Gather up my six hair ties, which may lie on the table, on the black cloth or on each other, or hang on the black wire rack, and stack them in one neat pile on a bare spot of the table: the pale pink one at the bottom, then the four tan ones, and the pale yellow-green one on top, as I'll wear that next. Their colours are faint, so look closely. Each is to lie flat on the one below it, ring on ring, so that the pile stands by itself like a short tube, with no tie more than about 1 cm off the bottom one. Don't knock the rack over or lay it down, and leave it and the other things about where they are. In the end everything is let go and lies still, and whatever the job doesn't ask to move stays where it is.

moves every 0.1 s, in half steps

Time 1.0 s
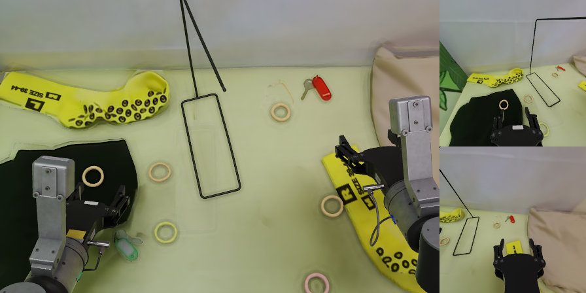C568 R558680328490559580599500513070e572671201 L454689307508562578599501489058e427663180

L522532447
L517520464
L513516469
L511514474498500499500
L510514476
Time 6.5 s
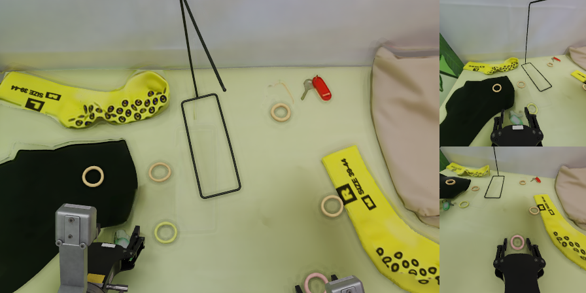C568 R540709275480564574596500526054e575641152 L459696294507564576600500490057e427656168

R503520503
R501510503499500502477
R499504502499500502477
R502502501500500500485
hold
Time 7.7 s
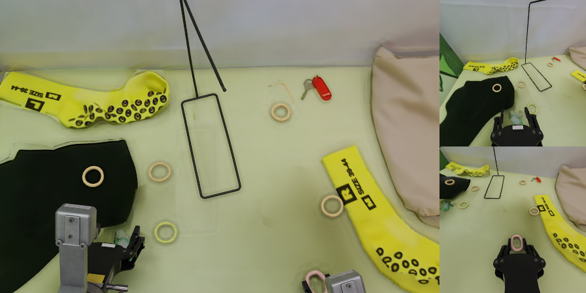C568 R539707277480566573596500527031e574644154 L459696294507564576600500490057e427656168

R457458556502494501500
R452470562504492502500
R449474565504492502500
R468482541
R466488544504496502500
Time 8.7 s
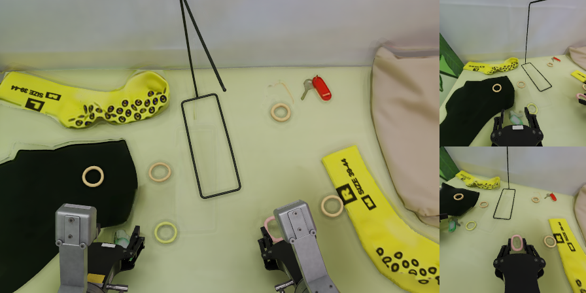C568 R523703298473565571594500535031e569663175 L459696294507564576600500490057e427656168

R480502522502496501500
R481500518
R485500515
R488500512
R488502512e509508519
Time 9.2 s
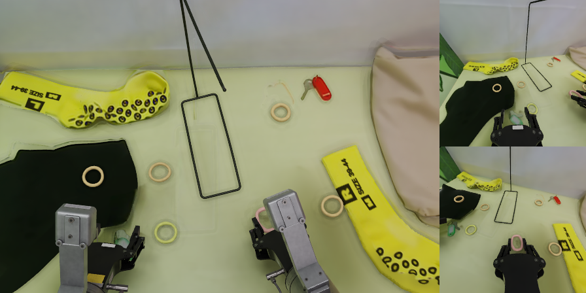C568 R519704302472564571593500537031e568666180 L459696294507564576600500490057e427656168

R488502512500498500500e510508522
R488500512
R492498508
R495498502
hold
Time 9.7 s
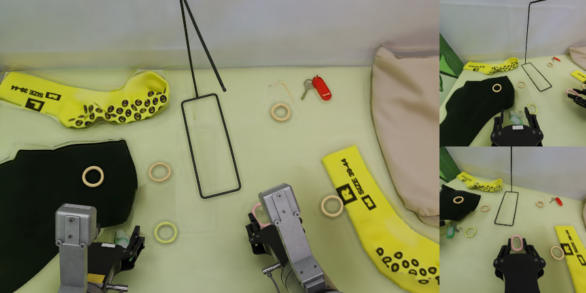C568 R518704304471565571593500537031e568667183 L459696294507564576600500490057e427656168

hold
hold
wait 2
R500508506
R498516510
R499512508
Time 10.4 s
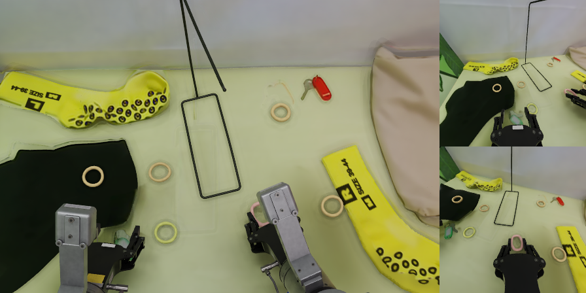C568 R518706304471565571593500538031e568667183 L459696294507564576600500490057e427656168

R498512506
R497514507
R498516506
R498512506
R498508504e512500507
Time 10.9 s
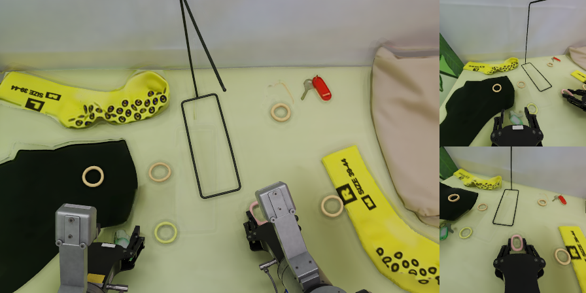C568 R517709306471565571593500537031e568668185 L459696294507564576600500490057e427656168

R499508502e512500507
R501512503
R500512500
R502506501
hold
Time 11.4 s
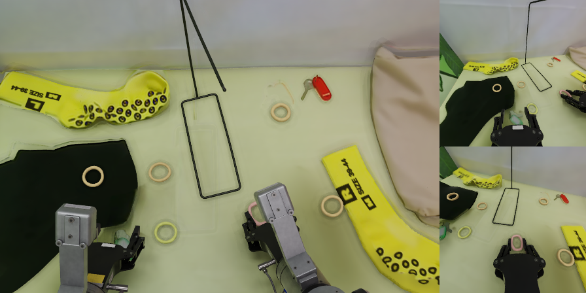C568 R517711306471565571593500538031e569668186 L459696294507564576600500490057e427656168

R502500501500500500521
R502500501500500500521
R502500501500500500514
hold
hold
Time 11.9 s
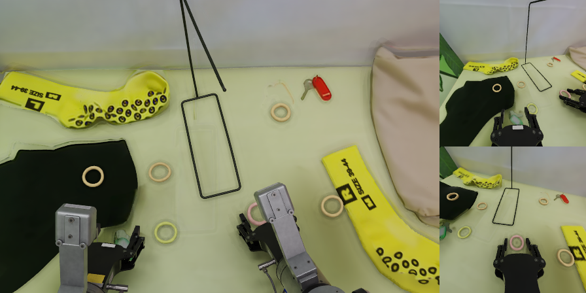C568 R517711306471565571593500538052e569668186 L459696294507564576600500490057e427656168

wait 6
R501486498
R502474496
R508464523
R513466547
R512472544
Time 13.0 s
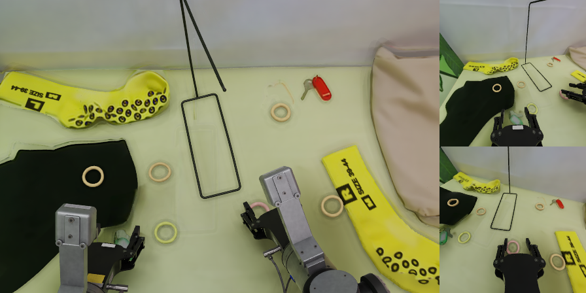C568 R519705311471565570593500538052e569669191 L459696294507564576600500490057e427656168

R510482548502502501500
R512488559
R516482576503504499500
R511486552
R509492551
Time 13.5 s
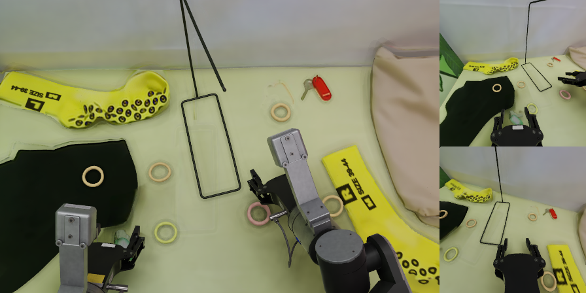C568 R522702324472564571593500536052e568672203 L459696294507564576600500490057e427656168

R513498562499502502500
R518494575
R510494550
R510500550501504498500
R510508558
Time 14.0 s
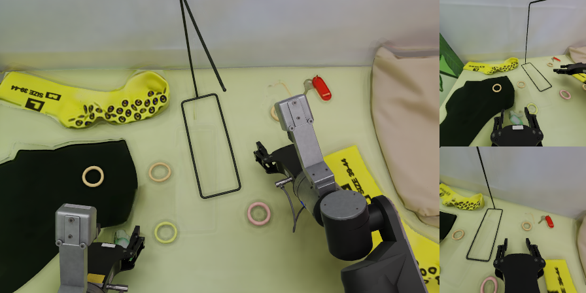C568 R525703338473565572594500535052e567672215 L459696294507564576600500490057e427656168

R512506564e508492558
R510502548e512492544
R511504537501502498500
R505504530
R502504527
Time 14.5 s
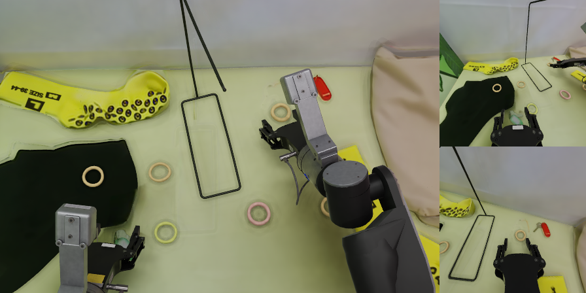C568 R527704348475565572594500533052e568670224 L459696294507564576600500490057e427656168

R501502524
R500502520
R500502515
R501502513
R501502513
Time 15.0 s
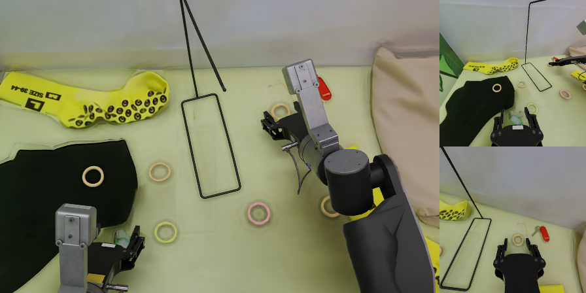C568 R528705353475565572594500533052e568670228 L459696294507564576600500490057e427656168

R500502515
R500502511
R497500503
R496500500
R496500498
R496500498
R496500498
R496500498
hold
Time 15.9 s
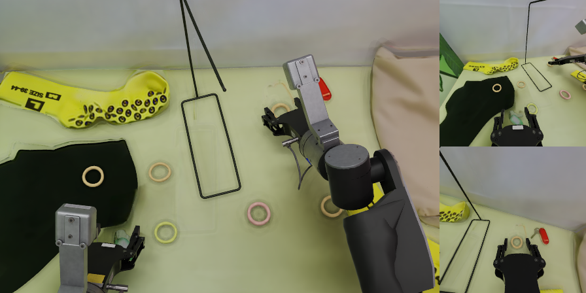C568 R529705355475564572594500533052e567669230 L459696294507564576600500490057e427656168

hold
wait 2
R499510502500502500500
R500518506
R501528507
R503528508
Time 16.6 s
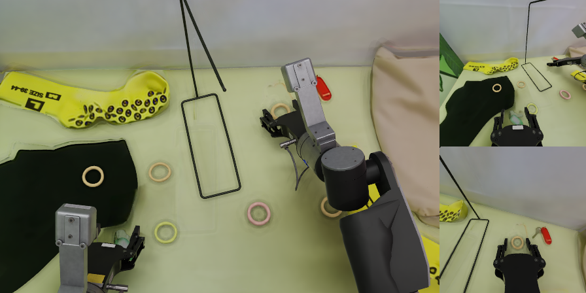C568 R528709355475564572595500532052e567669230 L459696294507564576600500490057e427656168

R502522505
R501518503
R501508503500500500475
R500504500500500500475
R501504498498500499484
